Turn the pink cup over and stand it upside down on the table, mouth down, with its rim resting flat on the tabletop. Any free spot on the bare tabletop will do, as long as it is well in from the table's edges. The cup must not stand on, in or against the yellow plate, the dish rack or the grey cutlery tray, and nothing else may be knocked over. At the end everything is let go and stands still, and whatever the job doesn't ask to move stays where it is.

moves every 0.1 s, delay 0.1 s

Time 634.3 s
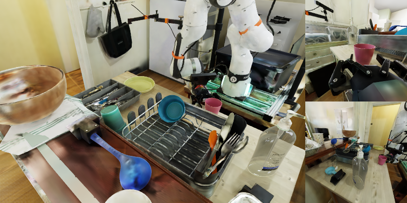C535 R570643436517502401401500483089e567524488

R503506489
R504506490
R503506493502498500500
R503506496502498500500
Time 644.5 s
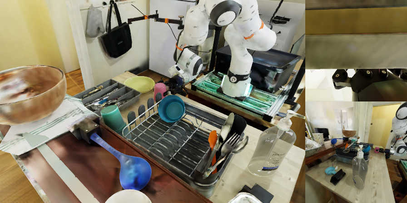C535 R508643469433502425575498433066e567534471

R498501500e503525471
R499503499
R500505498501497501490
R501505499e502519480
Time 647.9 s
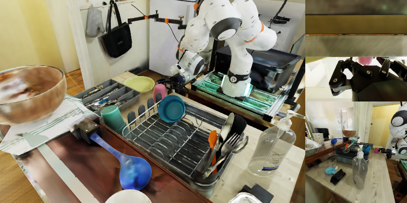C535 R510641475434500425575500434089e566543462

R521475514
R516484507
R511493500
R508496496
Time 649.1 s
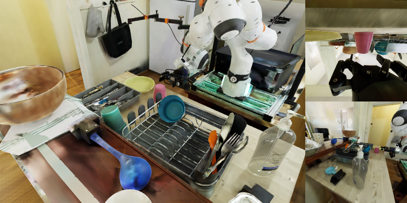C535 R516634478435500424576500435089e570542459

R500502501
R499501501
R498500500
R498500500
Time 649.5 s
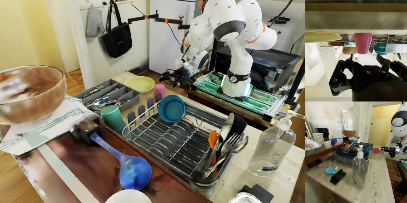C535 R516634479435501424576500435089e570543458

R497500500
R497500500
R498500500
hold
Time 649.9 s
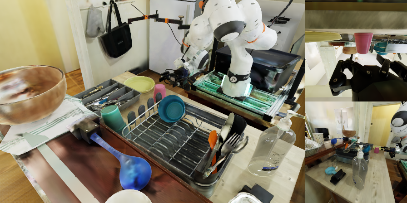C535 R516634479435501424576500435089e570543458

hold
hold
hold
hold
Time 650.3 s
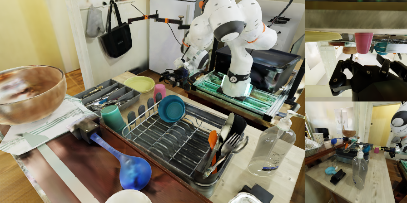C535 R516634479435500424576500435089e570543458

hold
hold
hold
hold
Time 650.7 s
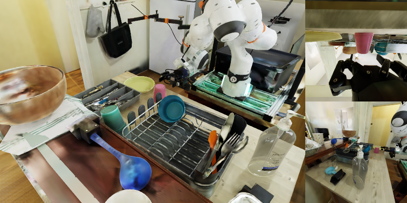C535 R516634479435500424576500435089e570543458

hold
hold
hold
hold
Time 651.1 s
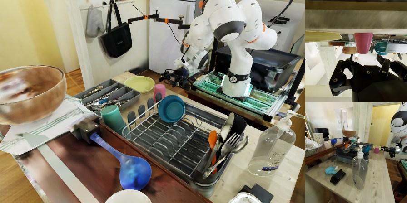C535 R516634479435500424576500435089e570543458

done
